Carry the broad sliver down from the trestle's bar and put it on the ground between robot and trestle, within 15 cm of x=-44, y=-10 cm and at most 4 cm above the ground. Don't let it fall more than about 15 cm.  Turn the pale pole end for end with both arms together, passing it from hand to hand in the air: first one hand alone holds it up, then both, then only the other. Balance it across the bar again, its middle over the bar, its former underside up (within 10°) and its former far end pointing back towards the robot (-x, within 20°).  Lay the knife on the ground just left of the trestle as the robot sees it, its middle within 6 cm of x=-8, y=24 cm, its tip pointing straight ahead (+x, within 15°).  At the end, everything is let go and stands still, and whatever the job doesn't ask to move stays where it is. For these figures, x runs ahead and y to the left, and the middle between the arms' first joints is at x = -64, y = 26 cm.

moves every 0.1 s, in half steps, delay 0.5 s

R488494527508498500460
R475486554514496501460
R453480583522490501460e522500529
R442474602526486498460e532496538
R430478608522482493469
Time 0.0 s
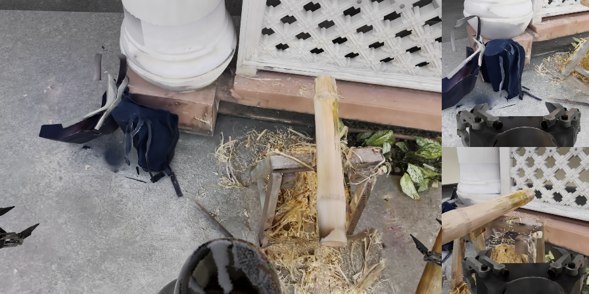C562 R648754319454528585588500548097e615746197 L362754326542560568585500448097e379723201

R426474612522482491482
R418472609517480485494
R414472603513478481500
R405468594506474470500e564442574
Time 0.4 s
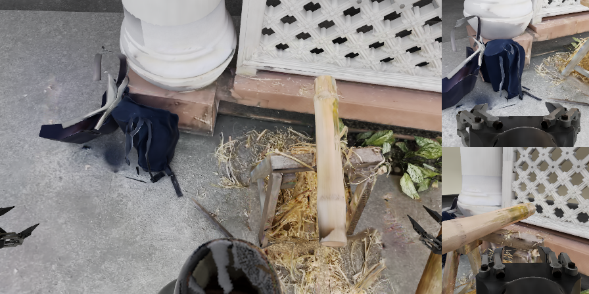C562 R643750332451516586586493550050e617748202 L362754326542560568585500448097e379723201

R401470586500470462500e571414578
R400470568493470456500
R407474553489472453500
R416478535485474453500
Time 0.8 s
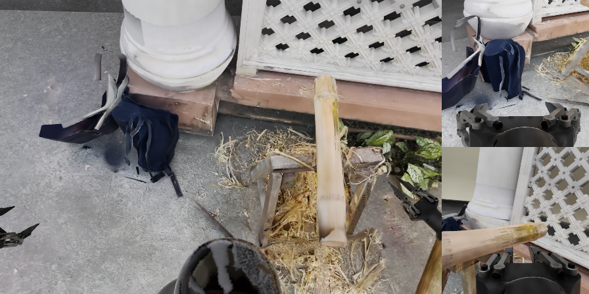C562 R628745354442509581578479558026e625747215 L362754326542560568585500448097e379723201

R423480522481476453500
R437486514483482457500
R446486507486484463500
R470494502491490478500
